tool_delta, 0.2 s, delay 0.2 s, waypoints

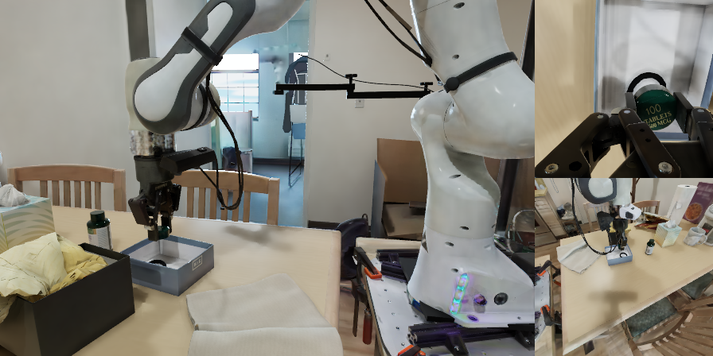R -226 272 656, 1 100 0, -34 1 -94, 39. Camera 363, 0 23 97, 100 -1 0

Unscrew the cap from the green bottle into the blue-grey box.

R552506521500499507461
